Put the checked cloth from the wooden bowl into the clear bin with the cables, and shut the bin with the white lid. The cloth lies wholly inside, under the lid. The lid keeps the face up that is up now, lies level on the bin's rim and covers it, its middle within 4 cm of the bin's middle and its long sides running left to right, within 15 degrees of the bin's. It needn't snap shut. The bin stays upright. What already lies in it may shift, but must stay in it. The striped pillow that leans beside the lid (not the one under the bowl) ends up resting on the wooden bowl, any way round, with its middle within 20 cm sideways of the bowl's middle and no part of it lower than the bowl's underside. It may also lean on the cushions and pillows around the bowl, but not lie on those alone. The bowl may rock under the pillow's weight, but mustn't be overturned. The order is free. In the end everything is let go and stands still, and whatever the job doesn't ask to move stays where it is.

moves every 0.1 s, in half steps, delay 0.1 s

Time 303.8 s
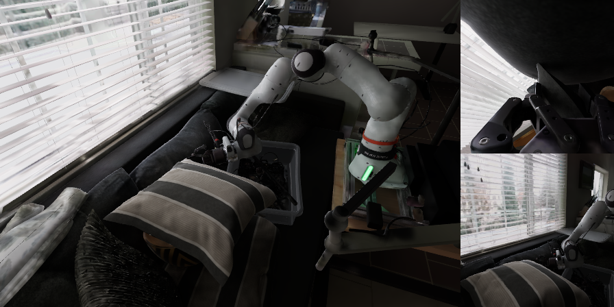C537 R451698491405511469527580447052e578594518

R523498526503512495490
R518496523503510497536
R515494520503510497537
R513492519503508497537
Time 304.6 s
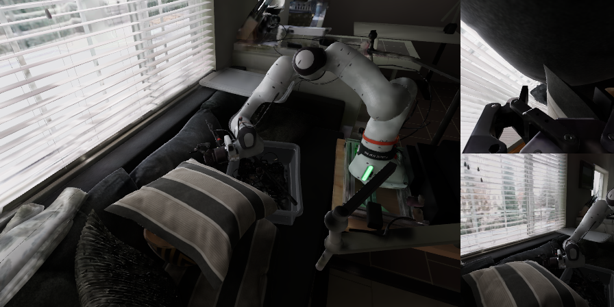C537 R453698493405512473526579444087e580593519

R511504509508504497500
R507502508
R502500506
R499500504
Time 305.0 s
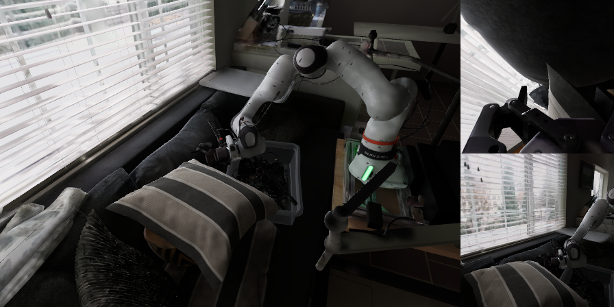C537 R455698494404514475526580446088e580591520

R497500503
R497502503
R497502503
R496502501
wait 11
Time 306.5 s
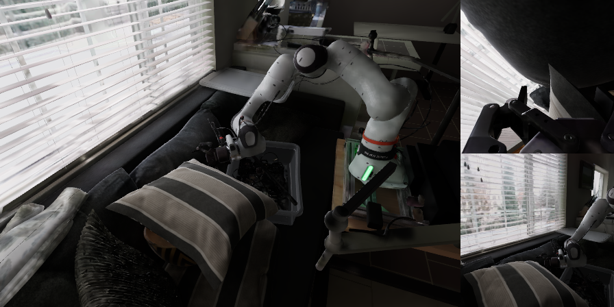C537 R455698494404514475526581447088e580591520

hold
R499504498
R499504498
R500512500
R500522500
R499526498
R499528498
R499526498
R499524496
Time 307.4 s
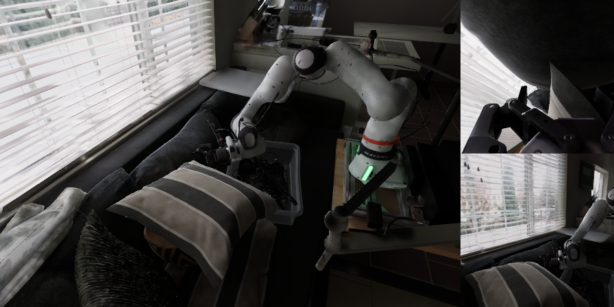C537 R455701495404515475526581447088e580593519

R499524496
R499522496
R499516496
R498510494
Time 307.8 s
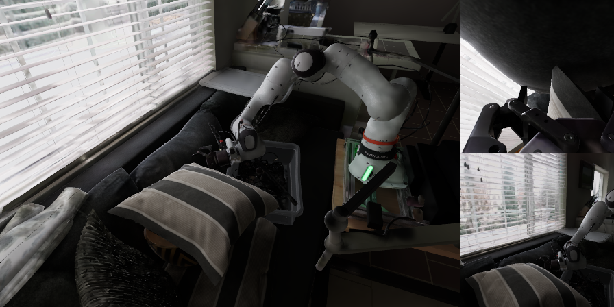C537 R455704495404516476527580447088e579595519

R498504494
R498502494
R500500494
R500500494
